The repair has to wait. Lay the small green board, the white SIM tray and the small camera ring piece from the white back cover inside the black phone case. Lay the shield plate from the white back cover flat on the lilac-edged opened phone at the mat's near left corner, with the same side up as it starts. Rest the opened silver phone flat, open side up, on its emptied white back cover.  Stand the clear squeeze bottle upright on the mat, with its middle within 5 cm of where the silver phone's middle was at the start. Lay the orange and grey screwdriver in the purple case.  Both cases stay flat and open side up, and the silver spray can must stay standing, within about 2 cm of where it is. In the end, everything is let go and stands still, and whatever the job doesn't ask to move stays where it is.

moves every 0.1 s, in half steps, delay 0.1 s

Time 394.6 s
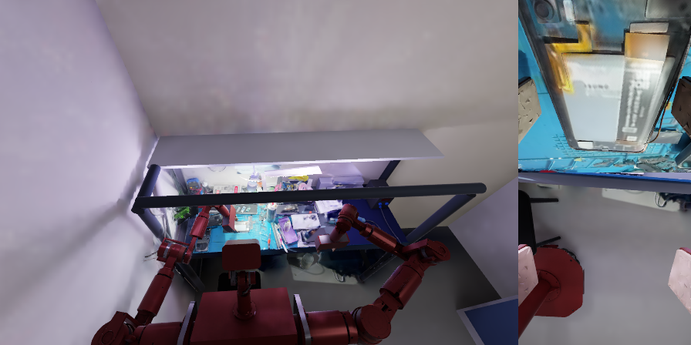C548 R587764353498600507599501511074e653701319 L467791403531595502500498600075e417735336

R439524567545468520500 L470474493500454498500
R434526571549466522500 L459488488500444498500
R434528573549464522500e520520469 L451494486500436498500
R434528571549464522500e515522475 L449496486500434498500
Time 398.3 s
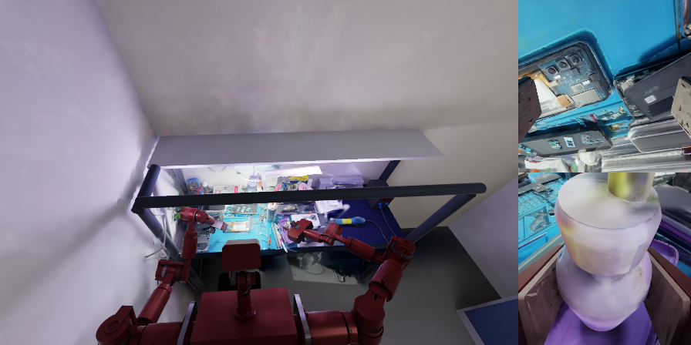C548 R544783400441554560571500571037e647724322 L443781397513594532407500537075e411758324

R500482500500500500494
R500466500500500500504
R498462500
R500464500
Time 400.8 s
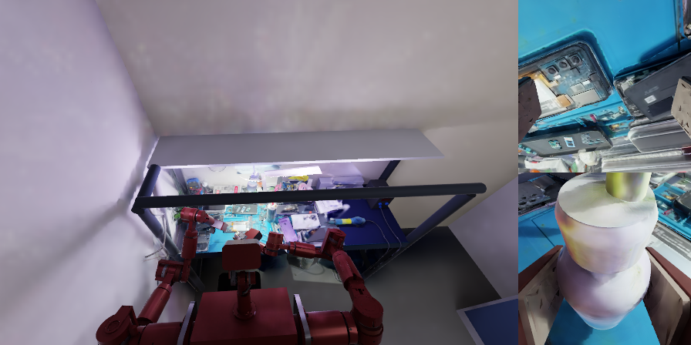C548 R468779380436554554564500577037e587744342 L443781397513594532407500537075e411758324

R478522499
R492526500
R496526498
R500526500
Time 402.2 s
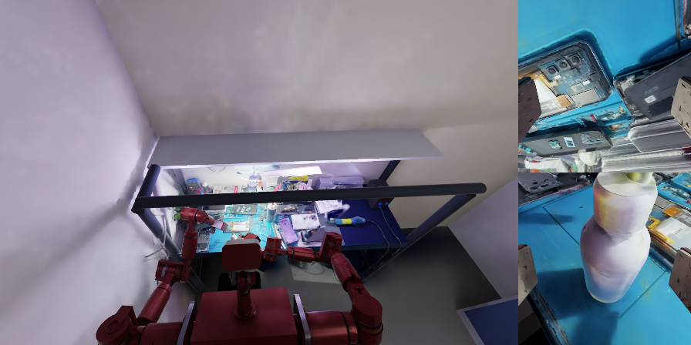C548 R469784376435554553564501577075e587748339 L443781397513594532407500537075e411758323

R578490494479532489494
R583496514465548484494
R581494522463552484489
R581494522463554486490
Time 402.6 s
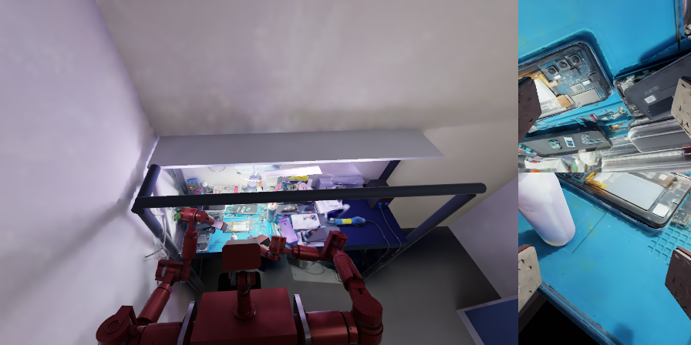C548 R487783375457571556583507555067e589745341 L443781397513594532407500537075e411758323

R583494520461554486490
R581494520461552484492
R579494520463552484491
R579494518463552486492
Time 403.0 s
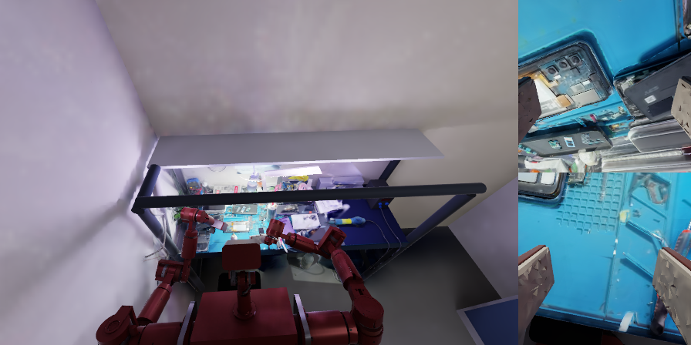C548 R506783380488589543599507513053e582740344 L443781397513594532407500537075e411758323

R559496513470538491494
R540496508480526493495
R520498505490512496500
hold
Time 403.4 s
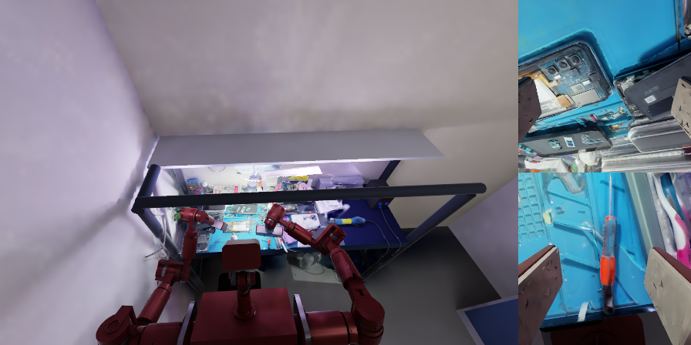C548 R518782382504596526599500486045e579736345 L443781397513594532407500537075e411758323

hold
hold
R500518496500500500493
R500536492500500500493
R502540492500500500488
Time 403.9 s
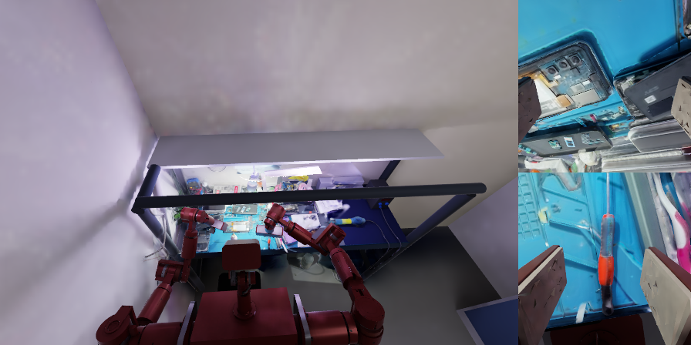C548 R518784382504597526599499486040e579737345 L443781397513594532407500537075e411758323

R502536496500500500489
R500530498
R500526498
R502526500
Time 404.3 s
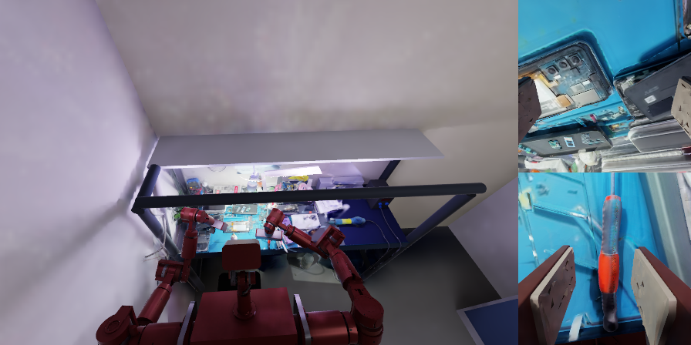C548 R517791381504597526599500487030e580741343 L443781397513594532407500537075e411758323

R500526500
R500514500500500500493
R500502500500500500493
R500500500500500500485
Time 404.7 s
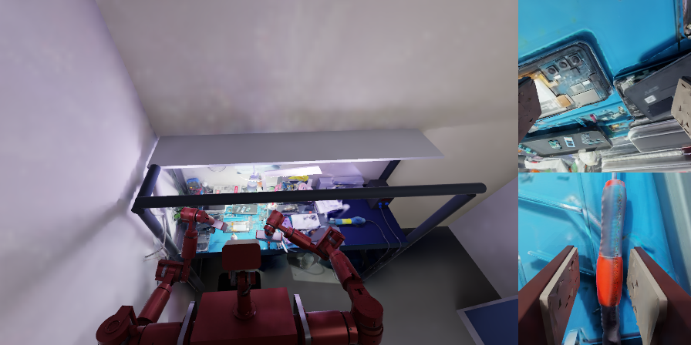C548 R517795381504597526599500487025e581743342 L443781397513594532407500537075e411758323

R500500500500500500486
R500500500500500500491
R500500500500500500491
R500500500500500500492
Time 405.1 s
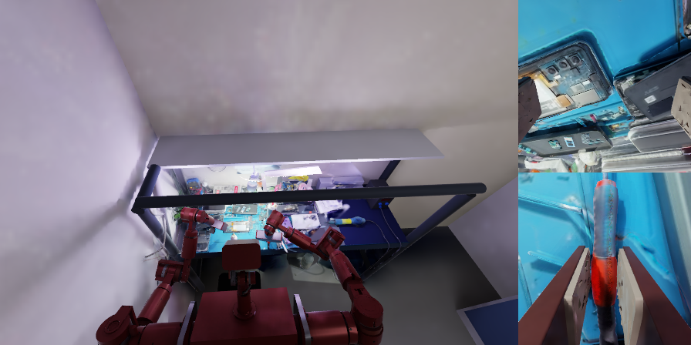C548 R517795381504597526599500487014e580742342 L443781397513594532407500537075e411758323

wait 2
R500478500
R500454500
R500450502
R500454502
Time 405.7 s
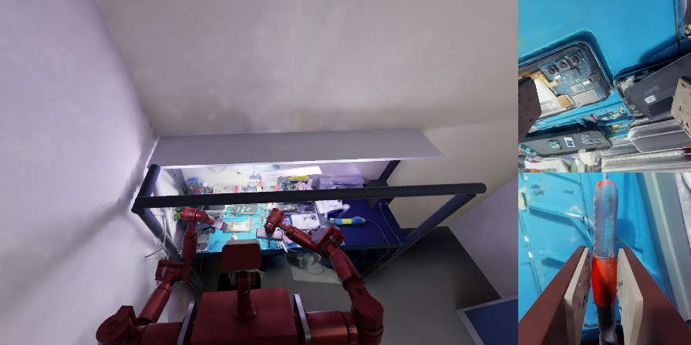C548 R518789381504597526599499486014e580740344 L443781397513594532407500537075e411758323

R500476500
R500494500
hold
hold
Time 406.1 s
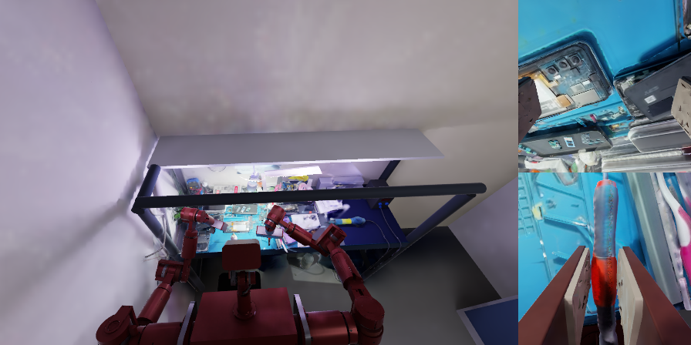C548 R518785381504596526599500486014e581737345 L443781397513594532407500537075e411758323

R518500509500492500490
R537500516500484500490
R567498529500476500490
R586498538500466500490
R594498541500466500490
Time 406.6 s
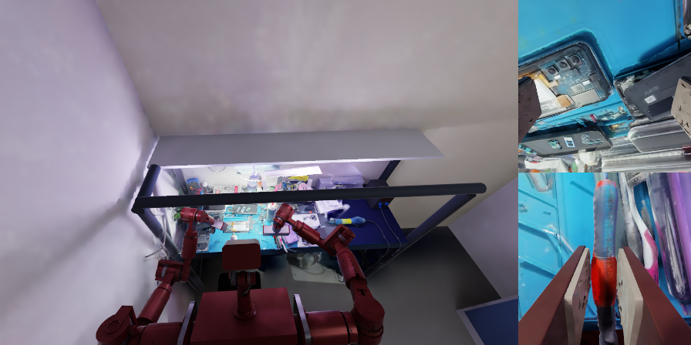C548 R528785385500597526600499503014e592737345 L443781397513594532407500537075e411758323

R594498541500466500490
R573504532500474500490
R551510522500482500490
R527520511500490500490
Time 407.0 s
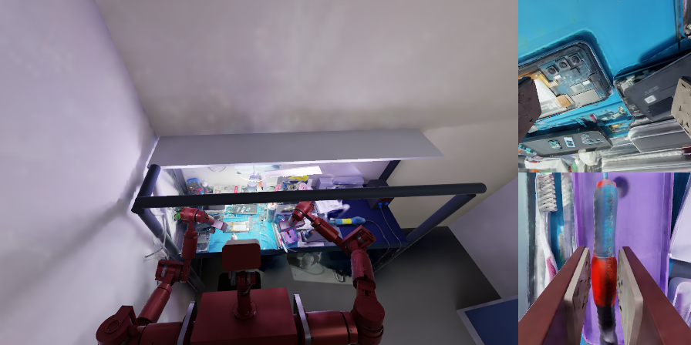C548 R545785393494597525596499527013e609734343 L443781397513594532407500537075e411758323

R512526503
R504528500
R502528500
R500516500500500500520
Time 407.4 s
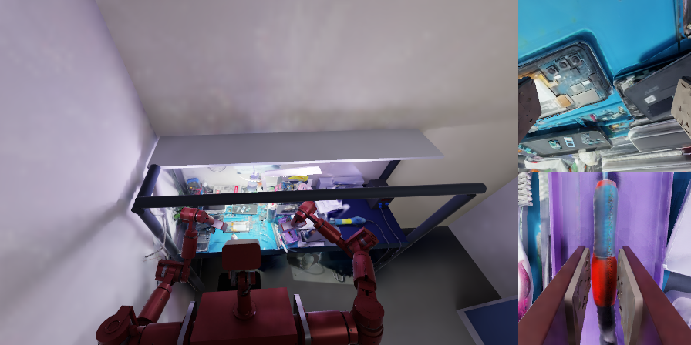C548 R547789394493597525596500529013e612736341 L443781397513594532407500537075e411758323

R500502500500500500520
R500500500500500500505
hold
hold
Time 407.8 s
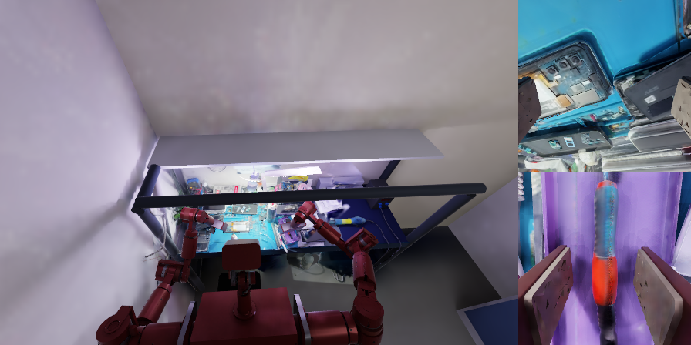C548 R547792394493597525596500529033e613737341 L443781397513594532407500537075e411758323

hold
R500480500
R500460500
R507454478506500502514
R514456453510500502514
R523468437512500503522
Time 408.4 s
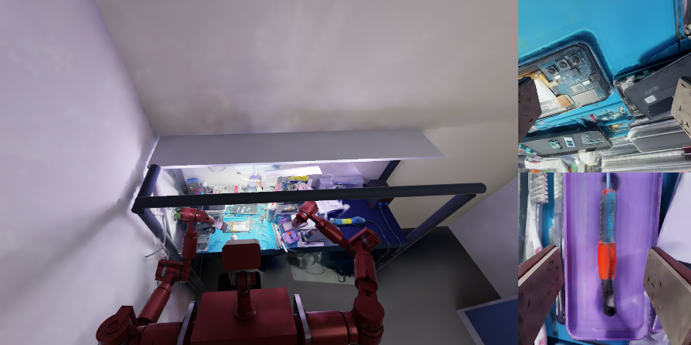C548 R548784391492596528596500529046e615734341 L443781397513594532407500537075e411758323

R523476429514500505519
R519486447510500502511
R514492465506498500508
R507496482
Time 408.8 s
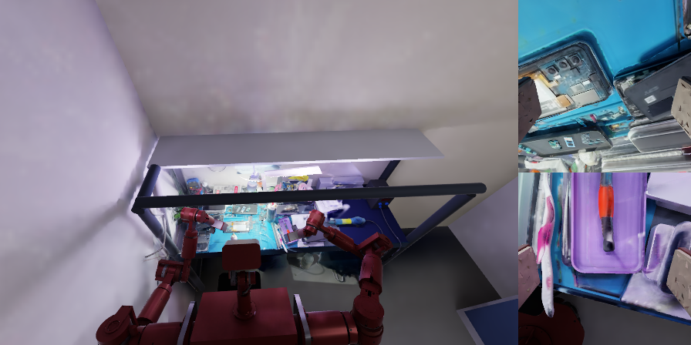C548 R552779378489593536596500529073e625733337 L443781397513594532407500537075e411758323

Re506490500
Re504490502
hold
hold
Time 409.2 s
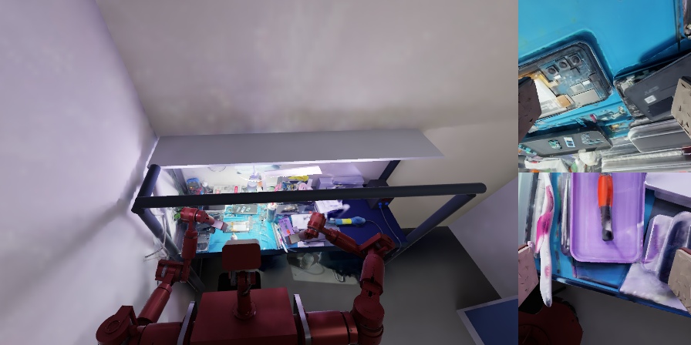C548 R553779376489593536595499530074e627732336 L443781397513594532407500537075e411758323

hold
hold
hold
hold
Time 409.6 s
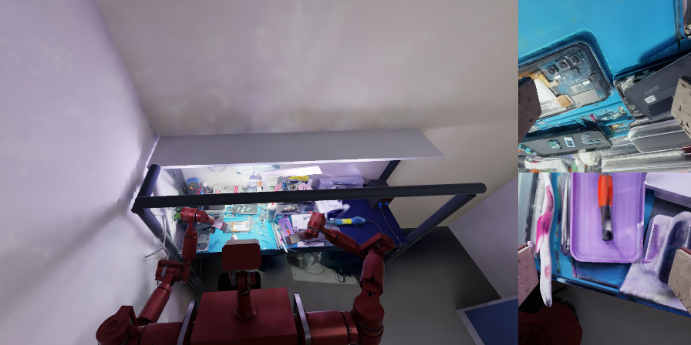C548 R553779376489593536595499530074e627732336 L443781397513594532407500537075e411758323

hold
hold
hold
hold
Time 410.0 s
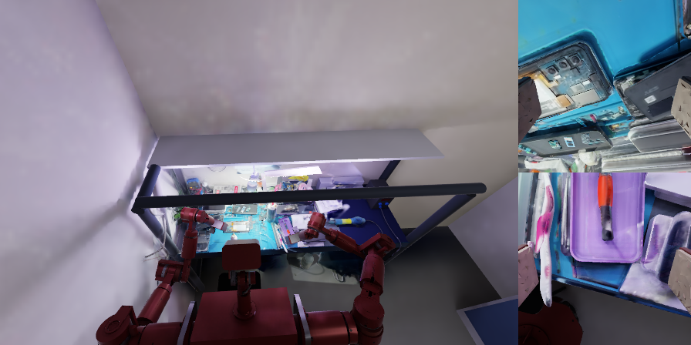C548 R553779376489593536595499530074e627732336 L443781397513594532407500537075e411758323

hold
hold
hold
hold
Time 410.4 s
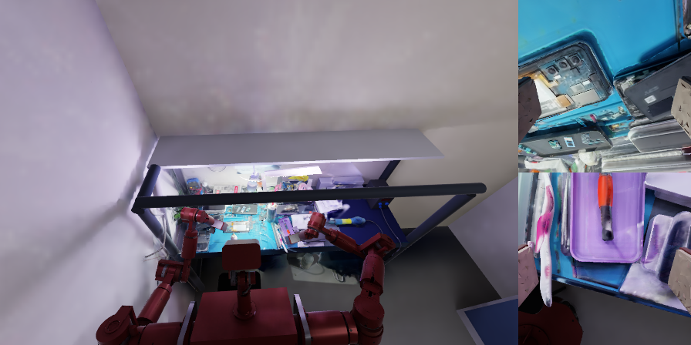C548 R553779376489593536595499530074e627732336 L443781397513594532407500537075e411758323

done
